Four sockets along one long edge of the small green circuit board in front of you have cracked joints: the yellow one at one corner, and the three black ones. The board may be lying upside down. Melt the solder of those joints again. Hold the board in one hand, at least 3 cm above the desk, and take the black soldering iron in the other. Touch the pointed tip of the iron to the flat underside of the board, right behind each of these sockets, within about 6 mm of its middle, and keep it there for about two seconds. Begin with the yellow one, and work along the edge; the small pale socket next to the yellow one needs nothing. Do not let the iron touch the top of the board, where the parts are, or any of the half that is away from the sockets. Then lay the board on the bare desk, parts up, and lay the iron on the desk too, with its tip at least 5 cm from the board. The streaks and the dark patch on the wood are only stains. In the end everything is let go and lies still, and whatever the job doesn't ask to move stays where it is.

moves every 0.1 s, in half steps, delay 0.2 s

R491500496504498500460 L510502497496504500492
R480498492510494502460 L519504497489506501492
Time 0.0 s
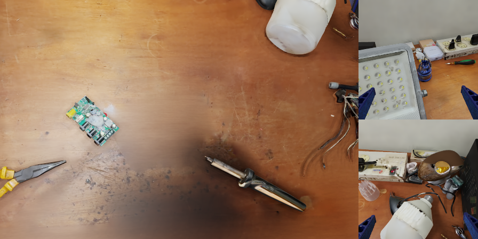C573 R596620331487560579598498517104e609614226 L462620298522528594598497478103e439572172

R462502474517488503460e530498427 L535510494481512503495
R449506461524484504477e542490396 L549512491475518504500
R450518445521482501490 L549512491475518504500
R457522437517484498500 L545512491478516504500
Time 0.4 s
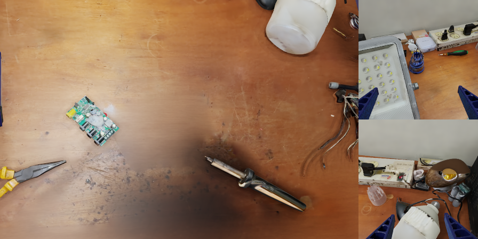C573 R591619329482551584597497523055e611613216 L467623297527538588596495473096e435568175

R468518445513486500500e537466410 L535512494480514505500
R471522443511486499500e551458423 L534512492480514505500
R472524436511484495500 L535514489480516505500
R470528432509484496500 L535514489480516505500
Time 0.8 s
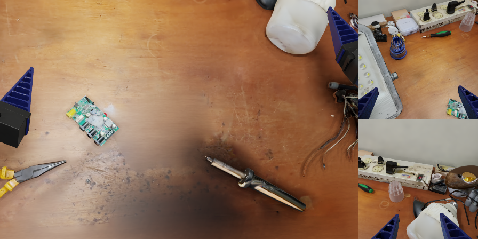C573 R582622318472539588594494533049e617608195 L475626295534553577593493463096e428562185

R476528434507486496500 L530518489480514505500
R478532433503486496500 L532518488481514507500
R478532435502484495500 L530518489479516508500
R480532434501484493500 L531518491479516508500
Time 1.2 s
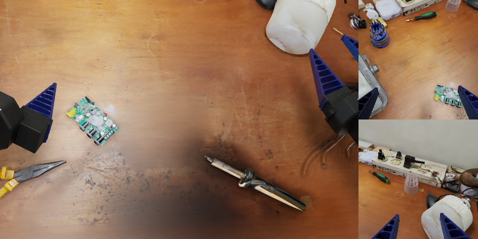C573 R577627305464534587590488542049e624598181 L482629293540565565589491455096e422556197

R482536433498482492500 L525522492481514512500
R481534436496482493500 L526522489483514511500
R482536437494482492500 L527522491481514512500
R483538435492480488500 L527524491479514513500
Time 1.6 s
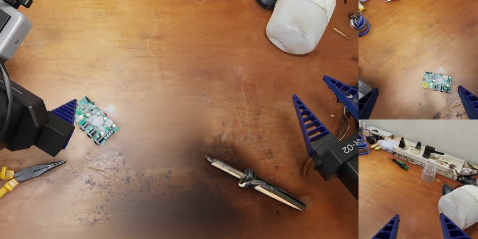C573 R573633292455535582583483553049e631589175 L488634290541576550584489447096e420555210

R487534444493480490500 L526520494483514511500
R488536445488478490500 L525526492482514513500
R487544442483476488500 L529534490479514520500
R491526464487484493500 L522522496487510513500
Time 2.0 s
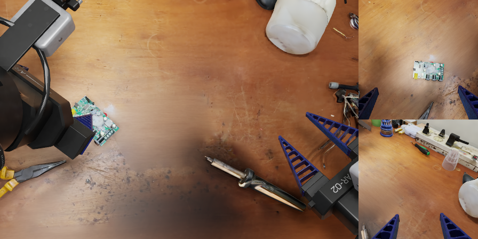C573 R570640279447543573573480565049e639582176 L493639287538586534579489440096e422562221

R492524470487484493500 L521524496486508516500
R491532464481478489500 L520538490479510524500
R491536464477476489500 L527542491478510527500
R491530473478476491500 L517544494480506528500
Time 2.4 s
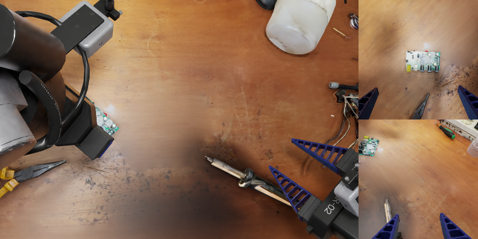C573 R568647271441554559562484577049e647579182 L497646285527594519576491436096e428573234

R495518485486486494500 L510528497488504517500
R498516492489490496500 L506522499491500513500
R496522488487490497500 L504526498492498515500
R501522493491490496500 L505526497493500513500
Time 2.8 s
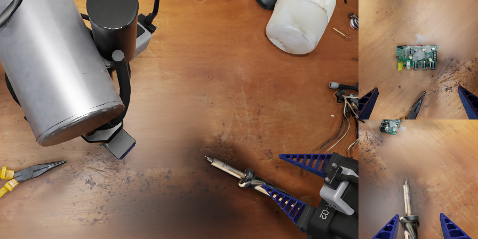C573 R567653265437565543551492586049e655578195 L501653284513599507574495433096e439581247

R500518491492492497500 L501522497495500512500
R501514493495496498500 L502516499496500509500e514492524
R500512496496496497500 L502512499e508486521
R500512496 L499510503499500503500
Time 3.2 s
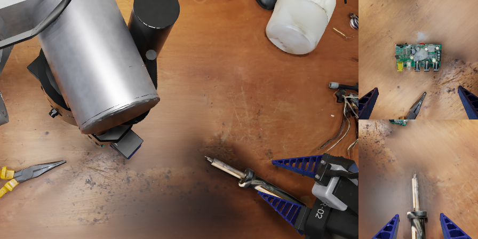C573 R567656264436569535545497589049e657579201 L502657283504600502575498434096e445584252

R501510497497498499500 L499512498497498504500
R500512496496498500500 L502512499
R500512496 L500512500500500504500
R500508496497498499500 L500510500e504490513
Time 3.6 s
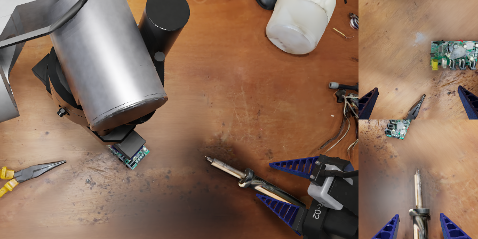C573 R566658263436570532544499590049e657579203 L502660283502600500575499434096e446583254

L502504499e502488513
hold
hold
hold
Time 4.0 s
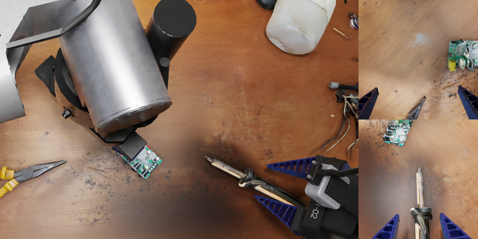C573 R566660263436570531543500590049e657580204 L502661283500600501575500434096e447582256

R502504499 L506502495
R500506500 L513502489
R501508502 L527502478
R501510502 L538502470
R503512501 L546506466e526508516
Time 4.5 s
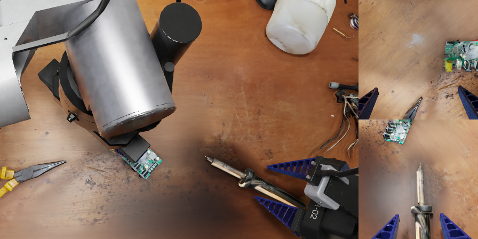C573 R567661262436571530543500590049e657580205 L504661282500600501576500434096e448583256

R503510501 L540508469e524504517
R501508502 L529504479
R501506502 L523506484
R498506501 L520508486
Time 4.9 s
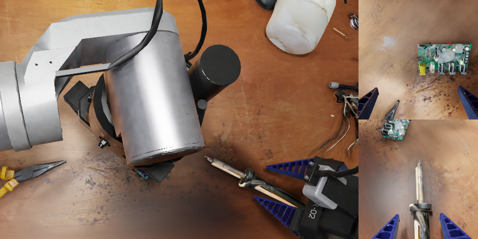C573 R567663262436571530543500590049e657580205 L512663275500600500575500434096e452585258

R498504501 L517508485
R499504503 L513508487e511494513
L511506490e510490515
R500502500 L507502496
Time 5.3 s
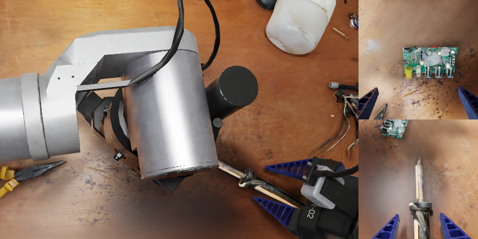C573 R567664262436571530543500590049e657581205 L515664273500600500575500434096e455586259

L506504495
R500502500 L510506493
L508508494
R500502500 L506506495
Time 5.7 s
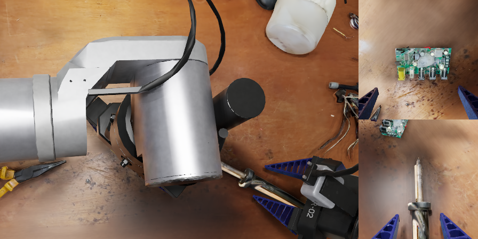C573 R568664263436571530543500590049e657581205 L517665271500600501575500434096e456586261

L505504497e504494509
Le503492510
hold
hold
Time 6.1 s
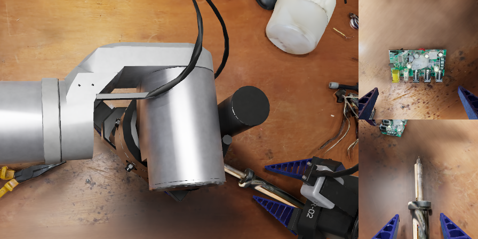C573 R568665262436571530543500590049e657581205 L518666270500600500575500434096e457586261

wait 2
R500506500 L498504501
R500510500 L498508501
R500510500500498500500 L498510501
R500508500 L499510498
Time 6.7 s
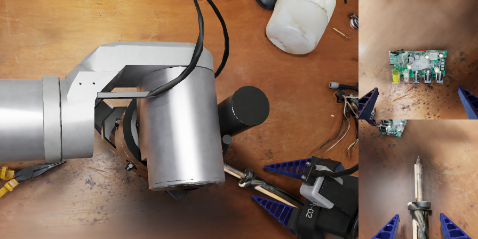C573 R568665263436571530543500590049e657581206 L518666271500600500575500434096e457585262

R503510501 L501512497498502501500
R502512499 L502512499
R500510500 L502508499
R500508500 L501508497
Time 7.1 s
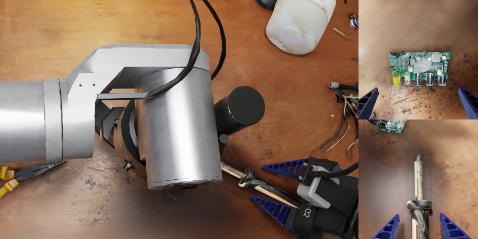C573 R568667263436570530542500591049e657582206 L518668271500600500575500434096e458586261

R500510500 L501512497
R500512500 L502514499
R502508499 L502510499
R503508501 L502508499
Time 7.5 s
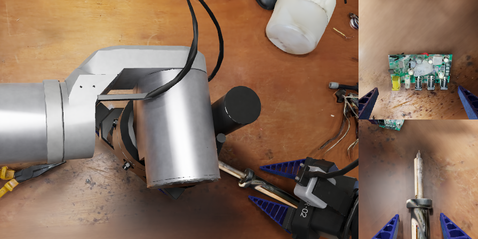C573 R567669263436570530542500591049e656583207 L518670271500600500575500434096e458587261

R500510500 L502510499
R500510500 L502510499
R500504500 L501506497
hold
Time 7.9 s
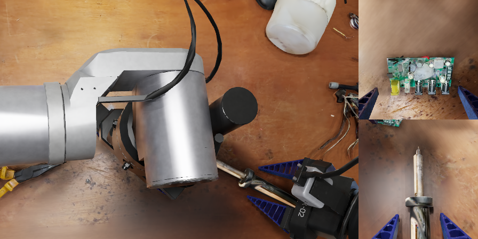C573 R568671263436570530542500591049e656583207 L518672271500600500575500434096e458587261

hold
hold
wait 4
R500500500500500500460 L502500499500502500460
R500500500500500500460 L502500499500502500460
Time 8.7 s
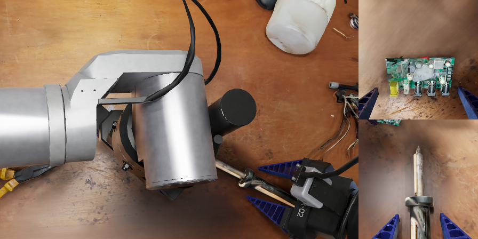C573 R568671263436571530542500591049e655584207 L518673271500600500575500434096e458588260

R500500500500500500465 L501500502500500500473
R500500500500500500480 L498500501500500500489
R500500500500500500480 L498500501500500500489
R500500500500500500480 L500500500500500500489
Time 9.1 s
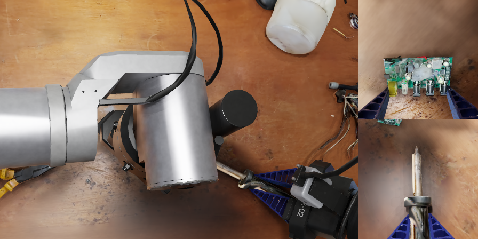C573 R568671263436570530542500591022e655584207 L518673271500600500574500433067e458587260

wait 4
R500490500 L498488501501500497490
R501480502 L499474503504502496490
R501460506506500504490 L502462504512504487490
R502444508512500505490 L504454503515508481490
R501434511516498510490 L503458501520510477490
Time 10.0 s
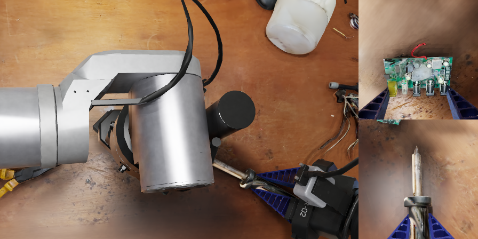C573 R568668263435570530542500591022e656582207 L518669271503600502574500432067e455586259

R499432516518498513490 L504462503522514473490
R500434522518498513490 L502464499521514471490
R500434527518496513490 L503464501521514471490
R499438534518492513490 L502464499521514471490
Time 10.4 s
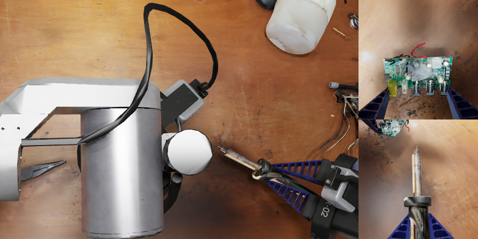C573 R568655266430561537541492591022e661574206 L518661272521597516568498426067e443580252

R497442539517490512490 L501462502521514471490
R493452548514486511490 L499462503520516472490
R489460555513484512490 L497462504520516472490
R489472559511480508490 L499460507520516472490e465450444
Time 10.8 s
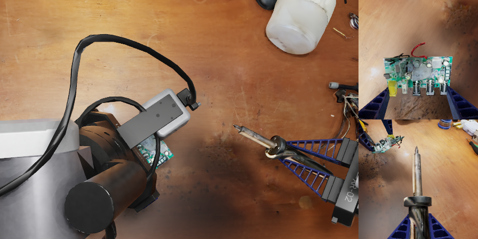C573 R567642273422549539537485592022e665564216 L519654273543586527558497419067e430571240

R487484558506478508490 L499460507520516472490
R484494557503476505490 L497460513517514471490
R484502553500476504490 L496462513518516473490
R482504545497476504490 L497460517518518473490
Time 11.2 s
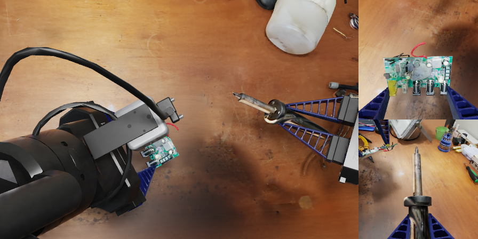C573 R564637285414540530526484595022e664557239 L520644274564570532547497412067e423561231

R483506538496476502490 L499458521515518472490
R485504532494476501490 L502458526512518471490
R485504528492478502490 L505458527512518471490
R485502523492480502490 L510458529512520471490
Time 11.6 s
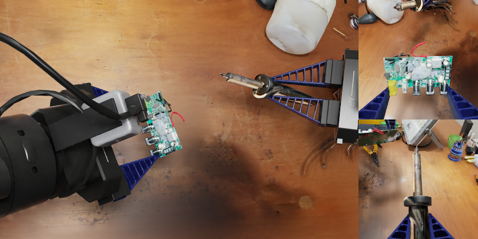C573 R560637293408538513509488599022e656555256 L520635277582550529534499406067e422552232

R486502516490482503490 L514464529509518473490
R492502511494488501490 L510480520505512484490
R490500507496490500490e487516511 L513486516504510487490
R486496503494488501490e487518509 L518484513503510483490
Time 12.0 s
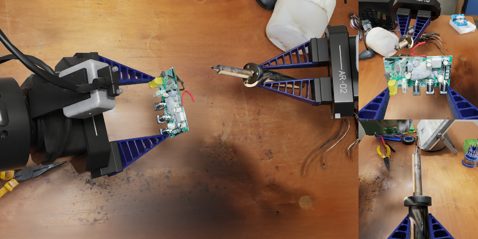C573 R556637296407536498496495600022e649555266 L523626282593530521522500402067e425552240

R483492506495490503490 L516488514502510486490
R485494505496494500490 L509494509503506492490
R485494501 L505498506502502495490
R487494497 L504500503
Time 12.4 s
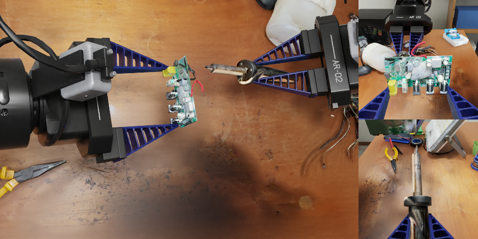C573 R554636297407535490489500599022e646557268 L526623285597520515515500401067e427556244

R489496496e503508496 L504500503
R490496498500498500490e503510496 L504498503501502497490
R489494501 L504498503
R488494499
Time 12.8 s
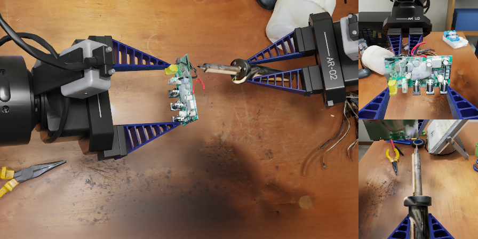C573 R551635297407536488488500599022e645557269 L526623285597518514514500401067e428558245

R490496498
R495496498
hold
hold
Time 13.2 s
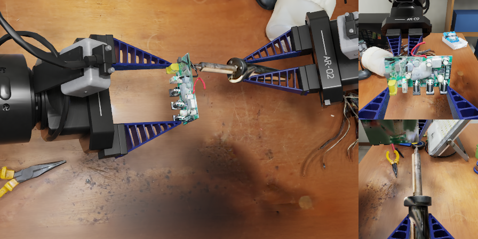C573 R550634297407536488487500599022e645558269 L527623285597517514514500401067e428558245

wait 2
R496500500
R491502500
R490502498
R490502498
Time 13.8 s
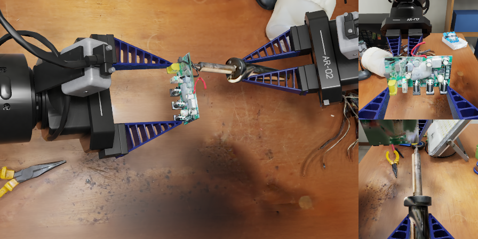C573 R549634297407536488487500599022e645558269 L527623285598517514514500401067e428558245

R489502496
R488502495
R487502496
R487502497
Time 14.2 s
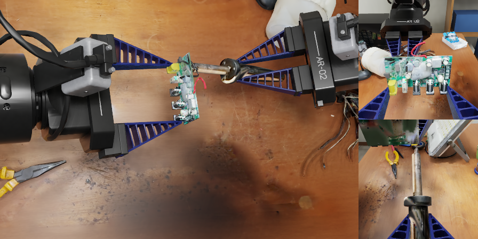C573 R548635296407536488487500599022e644558270 L527623286598517514514500401067e428558245

R492500497
R495498498
R495498498
R493498499
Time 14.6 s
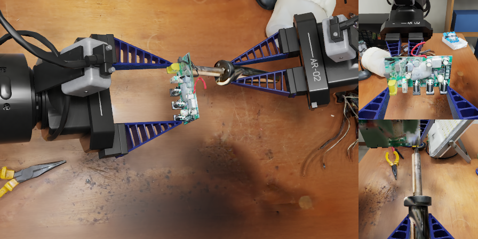C573 R546635296407536488487500599022e644559270 L527623286598517514514500401067e428558245

R493496499
R492496497
R500500500
hold
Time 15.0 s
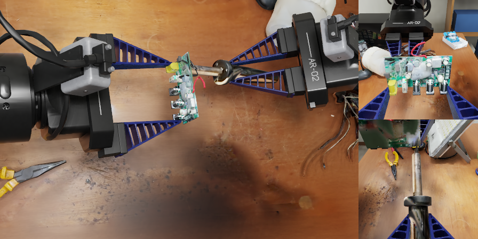C573 R545635296407536488488500599022e643559270 L527623286597517514514500401067e428558245

hold
hold
R497500499
hold
